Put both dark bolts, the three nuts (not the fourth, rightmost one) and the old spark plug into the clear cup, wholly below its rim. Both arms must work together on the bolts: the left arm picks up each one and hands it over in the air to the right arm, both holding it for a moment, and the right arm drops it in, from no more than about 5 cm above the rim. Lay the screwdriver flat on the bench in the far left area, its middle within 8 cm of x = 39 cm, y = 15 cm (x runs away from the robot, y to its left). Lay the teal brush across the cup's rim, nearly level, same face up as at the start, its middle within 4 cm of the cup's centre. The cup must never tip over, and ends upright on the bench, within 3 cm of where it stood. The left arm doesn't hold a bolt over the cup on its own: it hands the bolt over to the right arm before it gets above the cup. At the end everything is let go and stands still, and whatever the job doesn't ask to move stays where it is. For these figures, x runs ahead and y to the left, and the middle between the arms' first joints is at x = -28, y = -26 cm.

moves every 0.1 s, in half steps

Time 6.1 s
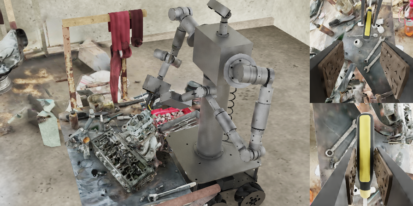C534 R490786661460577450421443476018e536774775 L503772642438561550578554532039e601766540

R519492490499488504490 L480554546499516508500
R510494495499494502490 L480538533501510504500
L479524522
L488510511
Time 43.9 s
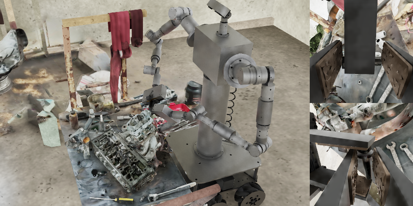C534 R493793655485542411426555538016e505753814 L493793659436539566567571523042e615770553

R500500500500500500485
R500500500500500500485
R500500500500498500485
hold
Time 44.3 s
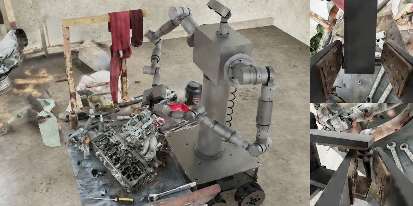C534 R493793655486542410426555538016e505752814 L493793659436539566567571523042e615770553

hold
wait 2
R501498503 L502500501500500500515
L503500499500500500515
R500490525500502500490 L514494484501500498510
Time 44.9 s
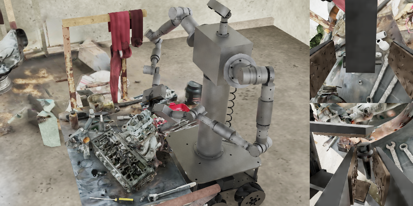C534 R493792656486542411425554538016e506752815 L493792659436539567567571522058e616770552

R502480547 L526486473
R469482563508518507490 L538486447503492492500
R434486574517536512490e627518530 L547488425503486484500
R419496567522544510490 L548498417507480475500
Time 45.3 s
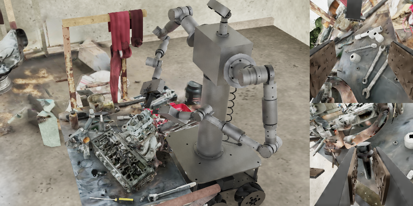C534 R483789670468549419430545555016e521752821 L501789647435543563571565529057e627766548

R408502557524548510490 L543506413511476470500
R404500549523548508490 L540512410511472470500
R406500545523548506490 L536514411511470470500
R406502545527550503490e563564380 L535518413512468470500
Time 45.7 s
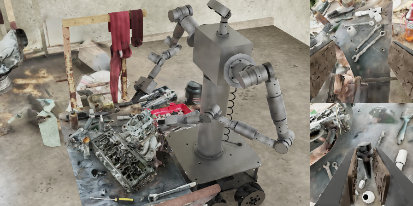C534 R463790682439560447453527584015e539764806 L509791627433553553575545549057e644761551

R409500542525550500490e542560362 L535518413512466472500
R410500540524550498490 L534522416512462470500
R407500542525550496490 L533524418512458470500
R408498540524552493490 L531530424512456472500
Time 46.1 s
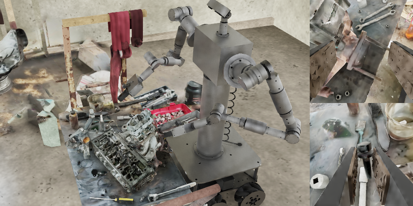C534 R442791692428568487490508599015e539773776 L515796609432563538564524573057e657756563

R406496539524552492490 L530536428514454473500
R411498537523550489490 L519540433516450474500
R408498538522550486490 L510544436516446474500
R410500540519552483490 L492544451514450479500
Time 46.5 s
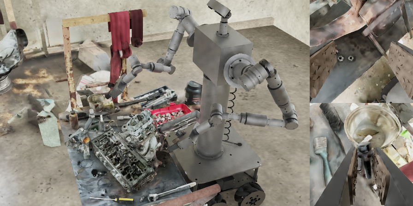C534 R422793703439574528529489595015e521772750 L518805595434573520534505594057e660754584

R409500542517552483490 L477542464512454485500e462518565
R421512544514548484490 L474540478508466490500e466520524
R432524544512544485490 L475538491502478494500
R456538542508532488490 L484532498501488498500
